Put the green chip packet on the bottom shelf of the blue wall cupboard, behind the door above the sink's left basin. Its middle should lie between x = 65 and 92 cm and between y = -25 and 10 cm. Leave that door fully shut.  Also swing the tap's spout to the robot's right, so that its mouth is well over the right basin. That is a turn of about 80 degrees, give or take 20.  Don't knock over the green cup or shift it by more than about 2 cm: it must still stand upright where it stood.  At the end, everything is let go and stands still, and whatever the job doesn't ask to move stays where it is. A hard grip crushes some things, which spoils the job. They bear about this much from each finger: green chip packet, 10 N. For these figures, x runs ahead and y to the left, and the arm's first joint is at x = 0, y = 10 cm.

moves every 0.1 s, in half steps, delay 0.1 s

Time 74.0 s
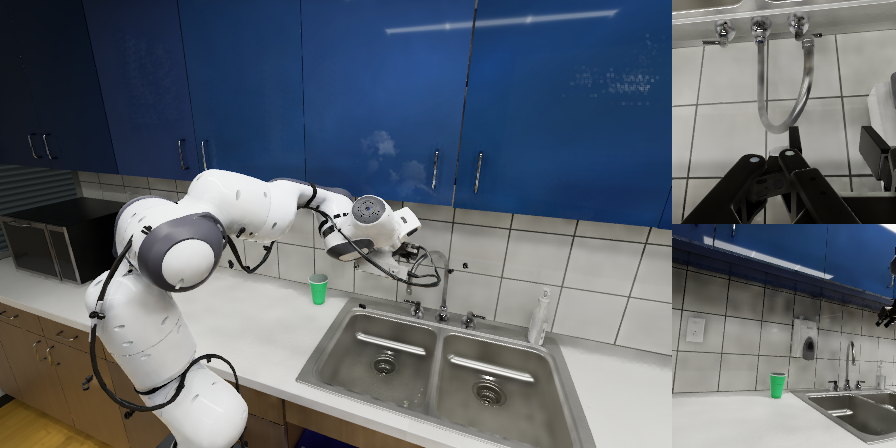C519 R548608482536563569412499547047e434548370

R511566522
R519564531
R525562537
R529568547499500496500
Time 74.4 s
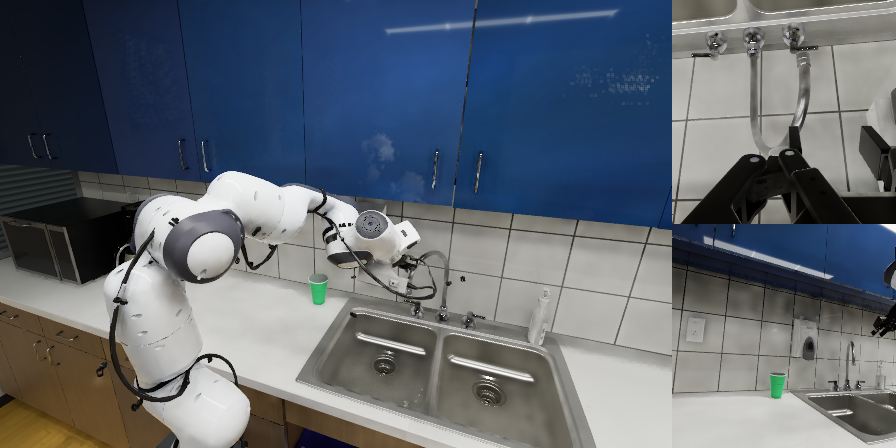C519 R549618487534564569411497546047e439549376

R526554535
R531558538495500495500
R534560541495502495500
R535562545497502495500
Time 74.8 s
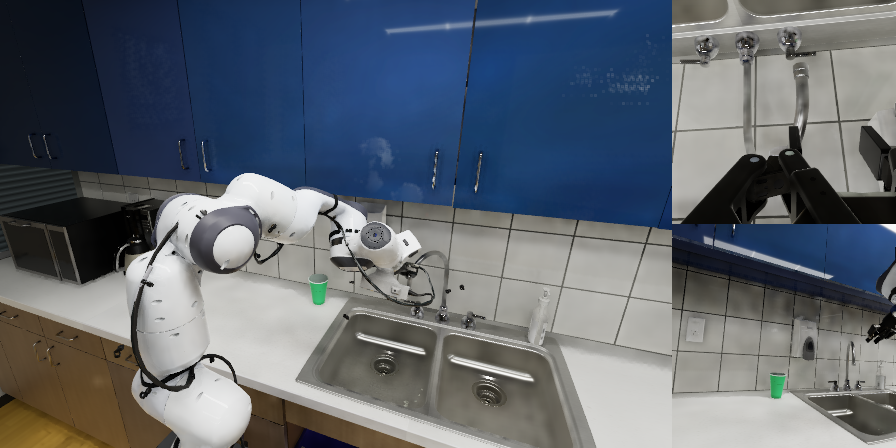C519 R551627493532564570411497545047e444550385

R531552536497502495500
R530546532496502493500
R527536529496502493500
R524530525496502493500
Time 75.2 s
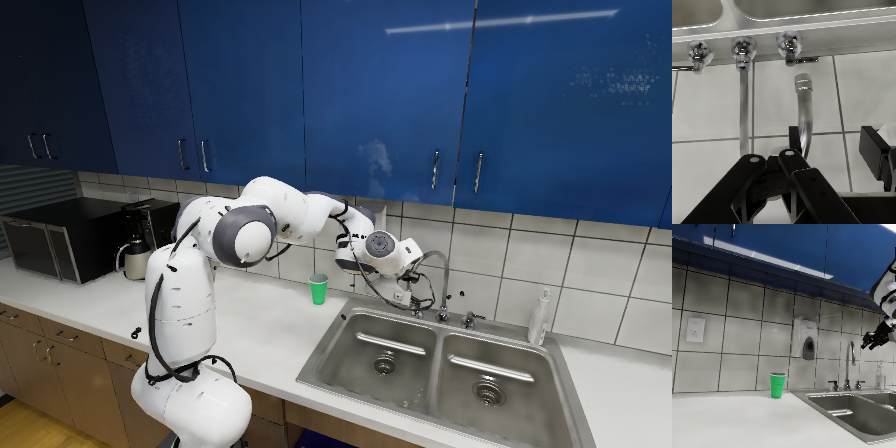C519 R555636500532564570410496544047e448553395

R521526522497502495500
R518524516497502495500
R517520513497502495500
R514516509497502495500
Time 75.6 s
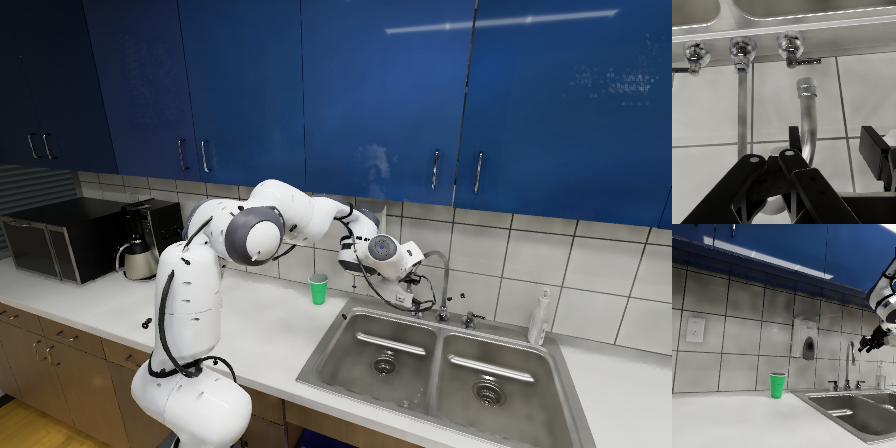C519 R557640504532564570410497544047e451555400

R514514507497502495500
R512514508497502495500
R512514506497502495500
R511512502497502495500
